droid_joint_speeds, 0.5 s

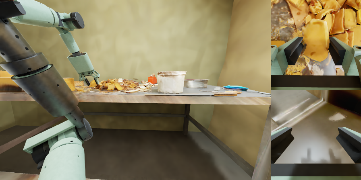R joints 109 -88 -67 -82 13 52 -8, 743 -420 -652, 77 1 -64, -1 -100 -3, 75. L joints -114 101 -32 100 0 75 -9, 302 668 45, 48 32 -82, 75 -64 19, 49. Torso joints 0. Base. Head 46 10. Camera 72 29 97, 69 70 -15, 71 -70 0

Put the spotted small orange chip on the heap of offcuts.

[0.00, 0.00, 0.00, 0.00, 0.00, 0.00, 0.00, 0.00, 0.07, -0.07, -0.02, -0.22, 0.01, 0.20, -0.14, 0.40, 0.000, 0.000, 0.000, 0.000, 0.00, 0.00]
